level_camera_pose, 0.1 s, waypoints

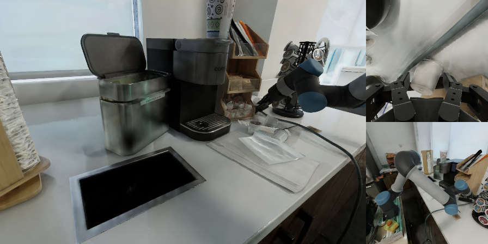R 382 286 837, -34 75 56, -56 31 -77, 54. Camera 320, 2 41 91, 100 -4 0
R595572459466575556444531423054

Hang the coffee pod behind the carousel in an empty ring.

R596571459466576556444532423050
